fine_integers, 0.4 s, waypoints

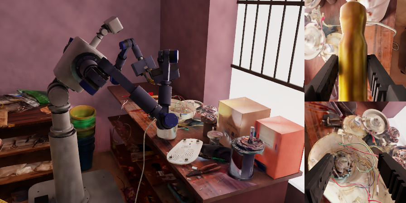R 466 -168 365, 42 55 -72, 90 -33 27, 42. L 456 86 320, 30 -40 -86, -95 -9 -29, 26. Camera -243 -1652 849, 36 87 -34, 93 -38 0
46563,-16775,36491,-21625,-16929,-10740,4175,45592,8552,32040,21225,-20581,7922,2585

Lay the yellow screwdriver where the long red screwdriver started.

44015,-6630,37429,-19253,-20697,-9478,3992,46011,5688,33070,18844,-23145,7803,0
